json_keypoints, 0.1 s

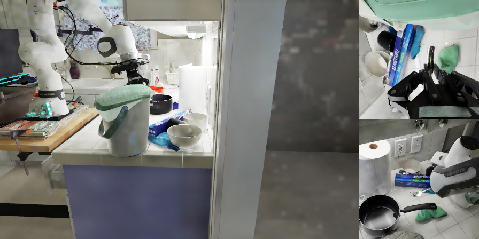R 531 -152 148, 26 -6 -96, -95 17 -26, 16. Camera 754 -1189 396, -4 95 -32, 100 4 0
{"arm": {"points": [500.7, -144.2, 263.6, 548.6, -154.7, 152.6, 514.1, -148.4, 143.1]}}

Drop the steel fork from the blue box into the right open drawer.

{"arm": {"points": [409.0, -160.1, 287.9, 436.0, -164.6, 170.7, 416.4, -160.6, 167.7]}}
